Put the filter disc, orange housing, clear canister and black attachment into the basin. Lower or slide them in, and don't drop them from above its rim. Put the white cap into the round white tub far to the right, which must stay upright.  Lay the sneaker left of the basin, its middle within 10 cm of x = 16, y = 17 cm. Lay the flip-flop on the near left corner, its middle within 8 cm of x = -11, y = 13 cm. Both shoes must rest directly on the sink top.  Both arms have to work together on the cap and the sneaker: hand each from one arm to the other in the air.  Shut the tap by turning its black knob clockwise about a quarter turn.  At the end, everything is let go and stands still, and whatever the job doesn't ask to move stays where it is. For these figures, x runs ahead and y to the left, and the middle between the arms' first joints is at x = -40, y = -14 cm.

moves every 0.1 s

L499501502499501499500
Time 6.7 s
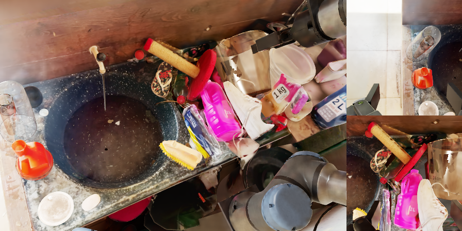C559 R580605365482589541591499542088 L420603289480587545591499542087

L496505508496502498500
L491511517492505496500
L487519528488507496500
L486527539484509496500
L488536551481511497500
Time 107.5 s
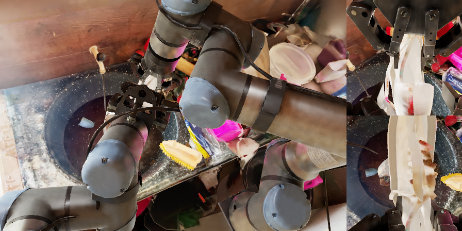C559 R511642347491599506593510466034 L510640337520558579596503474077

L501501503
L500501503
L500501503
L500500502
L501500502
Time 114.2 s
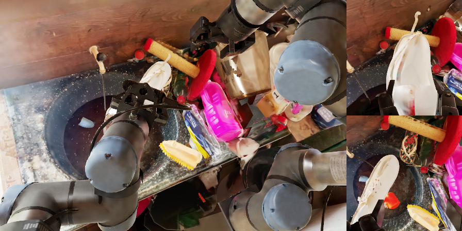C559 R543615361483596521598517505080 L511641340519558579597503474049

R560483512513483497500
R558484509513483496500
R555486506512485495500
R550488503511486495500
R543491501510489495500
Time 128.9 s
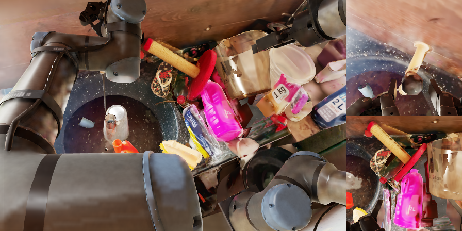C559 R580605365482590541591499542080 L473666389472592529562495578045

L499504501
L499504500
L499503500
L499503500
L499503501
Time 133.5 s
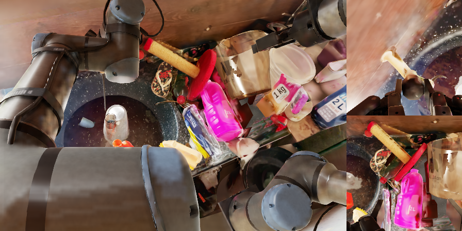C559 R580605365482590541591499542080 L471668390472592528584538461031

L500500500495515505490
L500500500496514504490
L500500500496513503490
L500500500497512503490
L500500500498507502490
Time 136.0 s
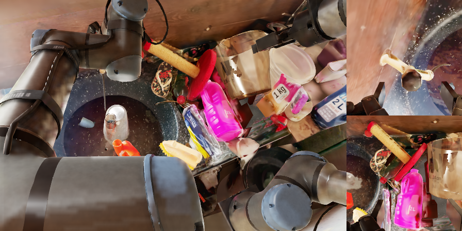C559 R580605365482590541591499542080 L472663388472592528570540441075

L510487497500500500513
L511487498500500500512
L510488498
L509491499
L507495499
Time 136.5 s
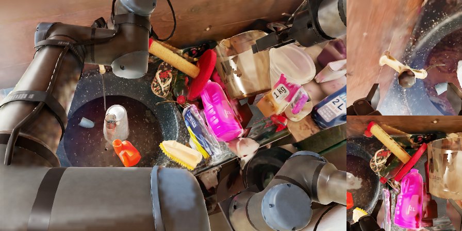C559 R580605365482590541591499542080 L477659387472592528571540441087

L506497500
L505497500
L505497501
L504497501
L504498501
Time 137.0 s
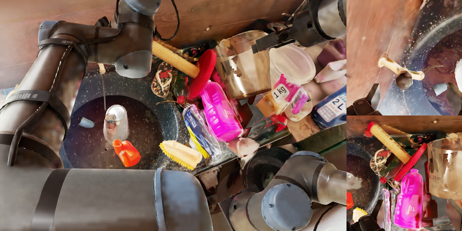C559 R580605365482590541591499542080 L479658387472592528571540441087

L504499500
L504499500
L503498500
L503498500
L503498500
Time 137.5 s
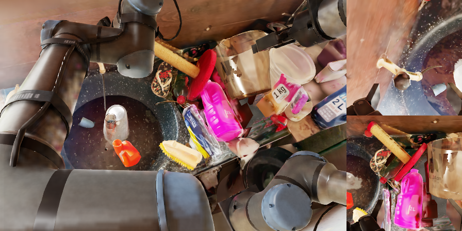C559 R580605365482590541591499542080 L480658387472592528571540441087

L503498500
L503498501
L503498501
L503498501
L503499500
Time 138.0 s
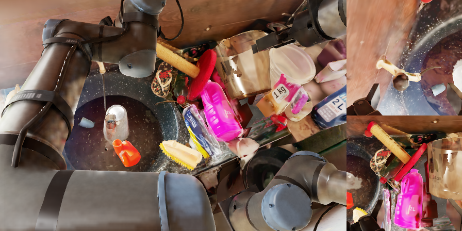C559 R580605365482590541591499542080 L481657387472592528571540441087

L503499500
L503499500
hold
hold
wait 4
L503503501501499499500
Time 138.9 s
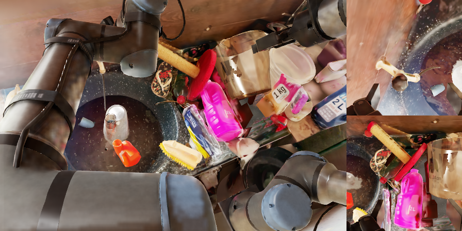C559 R580605365482590541591499542080 L482657387472592528570540441087

L513510504502497496500
L527521508504493491500
L542532511504489487500
L552538512505486484500
L559542511504484482500
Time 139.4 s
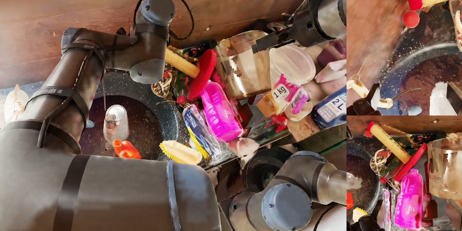C559 R580605365482590541591499542080 L498667391483594531584530455087

L562543509504483481500
L562544506502483481500
L559539504501485483500
L551535501500487485500
L540526500500489488500
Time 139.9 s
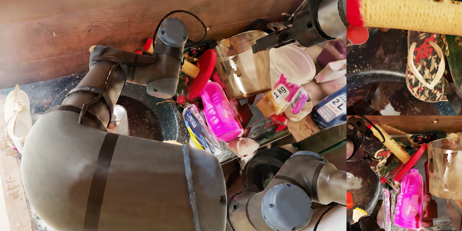C559 R580605365482590541591499542080 L524684394501595532597506478087

L525517499500493492500
L512509498499497496500
L503504499
L500503499
hold
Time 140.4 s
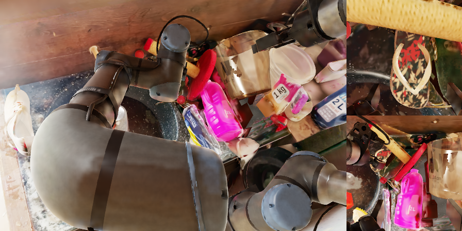C559 R580605365482590541591499542080 L529687393505595532598501483087

hold
hold
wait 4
L501504505
L501507509499499500500
L502509513498499500500
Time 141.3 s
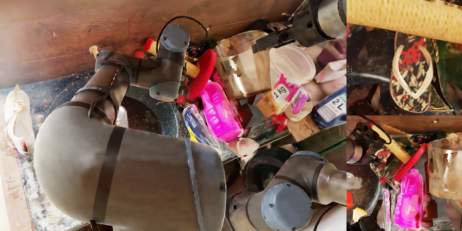C559 R580605365482590541591499542080 L529690395505595531599501483087

L501507510
L501509509
L501511509499499500500
L501512510
L501509508
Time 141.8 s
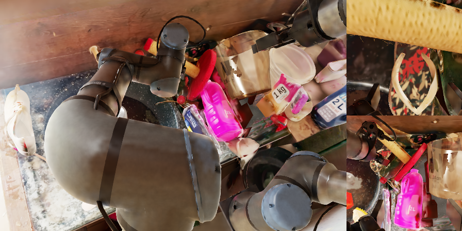C559 R580605365482590541591499542080 L529694399504596529599500484087

L501510505
L501512506
L501512505
L501509504
L501504502500500500460
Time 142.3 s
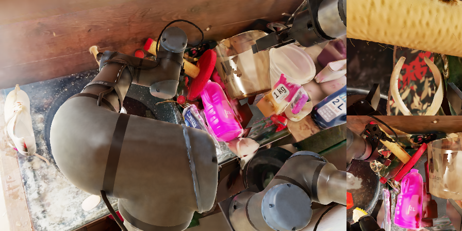C559 R580605365482590541591499542080 L530700401504596529599500484086

L501502502500500500460
L500499501500500500460
L500499501500500500460
L500499500500500500460
L500499500500500500460
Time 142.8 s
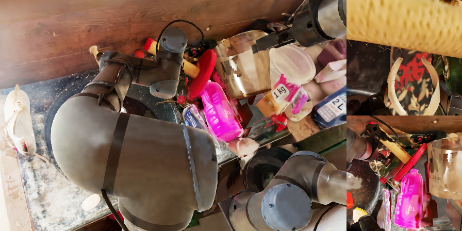C559 R580605365482590541591499542080 L530700401504596529599500484065

L500499500500500500460
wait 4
L499495497
L498490493
L497487490
L497486491
L496490489
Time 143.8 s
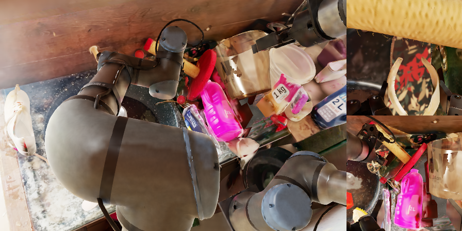C559 R580605365482590541591499542080 L529696398504596528599500484064

L495493487
L494495485
L495495486
L495494486
L495494486
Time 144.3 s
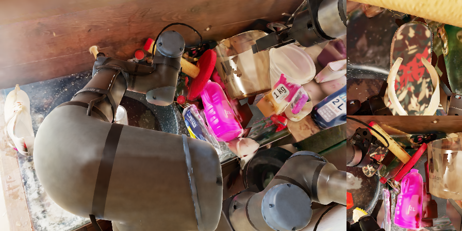C559 R580605365482590541591499542080 L526695391504596528599500484064

L495493485
L495494485
L496490487501497500490
L497488488501495500490
L499485489500492500490
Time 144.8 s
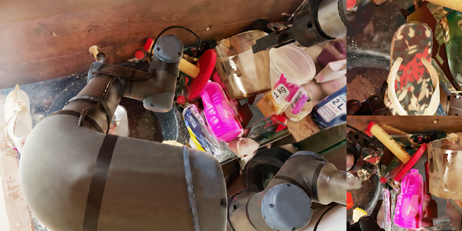C559 R580605365482590541591499542080 L524692385503596529599500488064

L500487489500493500490
L500486490500492500490
L501485490501493501490
L502483491500492500490
L502484490500492500490
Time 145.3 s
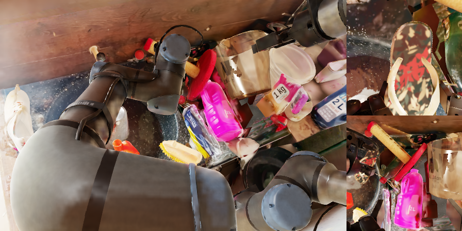C559 R580605365482590541591499542080 L524686380499596529600500501064

L501485491500491500490
L501485490501492500490
L501485490500492500490
L501484490500492500490
L501489494500495500490
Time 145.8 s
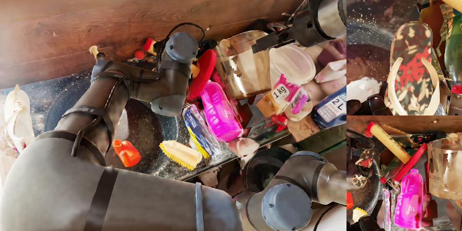C559 R580605365482590541591499542080 L524681376496596528599500514064

L501493499
L501498500
L500497500
L500497500
L500498500
hold
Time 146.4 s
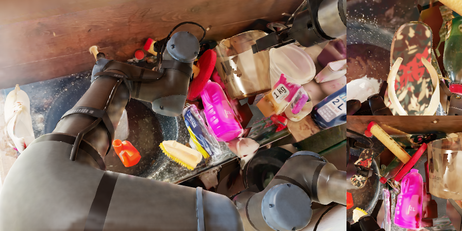C559 R580605365482590541591499542080 L524679376496596529599500514064

hold
L493497498
L473492491500499501490
L444486479499497502490
L418482463498496502490
L400481446497495502490
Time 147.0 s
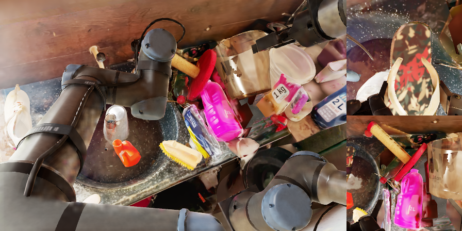C559 R580605365482590541591499542080 L503675366493596527598502518064

L394483429497495502490
L395488413497494502490
L405495399497494501490
L420505391497494501490
L438514390497494501490
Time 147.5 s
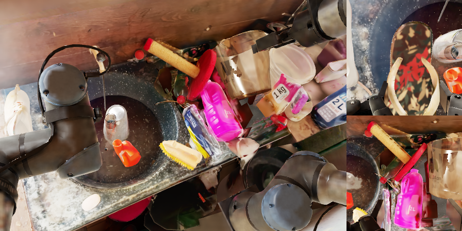C559 R580605365482590541591499542080 L460672324488597521596506526064

L456523395498494501490
L472528405498494500490
L485532418498495500490
L494531435498496500490
L499526453499497500490
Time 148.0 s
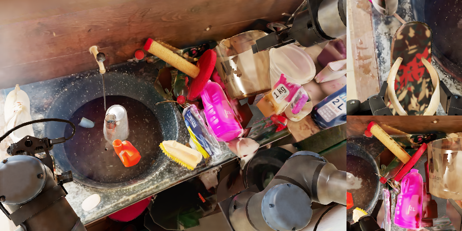C559 R580605365482590541591499542080 L450685285486598517594507534064

L501517473
L500508489
L500502497
hold
hold
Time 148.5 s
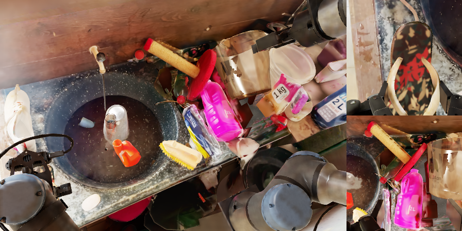C559 R580605365482590541591499542080 L450688280486598517593507535064

hold
L500507501
L500513501
L500517501
L500515501
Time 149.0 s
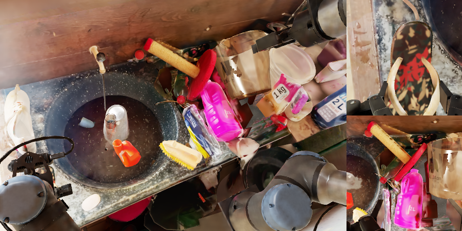C559 R580605365482590541591499542080 L449692281486598517593507535064

L500513501
L500512501
L500509500
L501508500
L501507500
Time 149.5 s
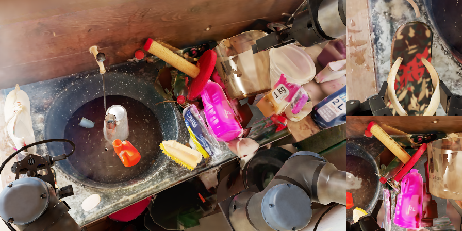C559 R580605365482590541591499542080 L449696281486598517593507535064

L500507501
L500504500500500500523
L500502500500500500523
L501501500500500500523
L500500500500500500517
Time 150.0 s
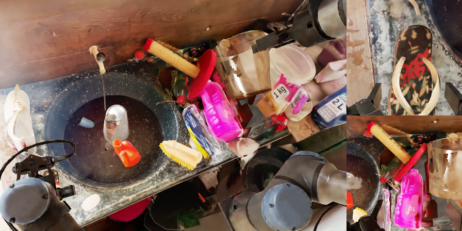C559 R580605365482590541591499542080 L449698281486598517593507535085

hold
hold
hold
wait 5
L500494500
L500488500
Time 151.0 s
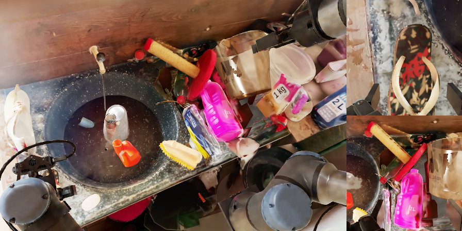C559 R580605365482590541591499542080 L450698281486598517593507535087

L500483501
L499484501
L499484501
L499484500
L499483500
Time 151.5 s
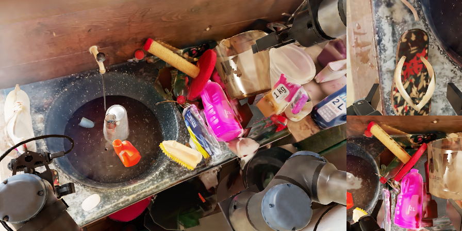C559 R580605365482590541591499542080 L450690281486598517593507535087

L499484500
L499484501
L500483501
L500482501
L500484500
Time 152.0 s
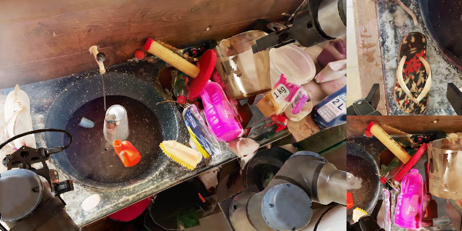C559 R580605365482590541591499542080 L450683281486598517593507535087

L499484500
L499484500
L499482501
L499484501
L499489501
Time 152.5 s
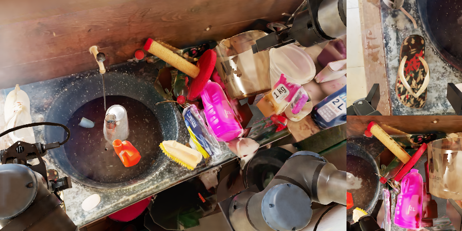C559 R580605365482590541591499542080 L449676281486598517593507535087

L500496500
hold
hold
hold
hold
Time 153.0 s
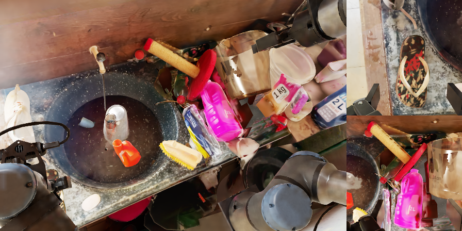C559 R580605365482590541591499542080 L449675281486598517593507535087

hold
hold
hold
hold
hold
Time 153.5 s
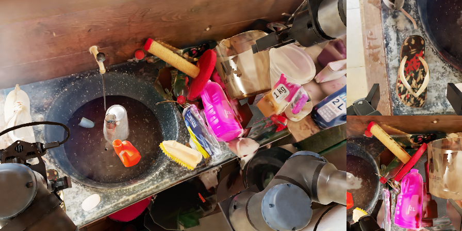C559 R580605365482590541591499542080 L449675281486598517593507535087

hold
hold
hold
hold
hold
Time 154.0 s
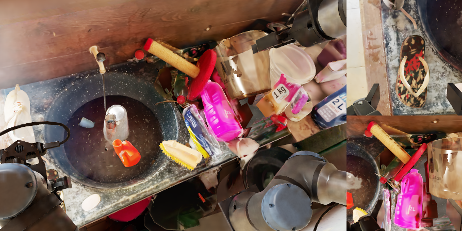C559 R580605365482590541591499542080 L449675281486598517593507535087

done
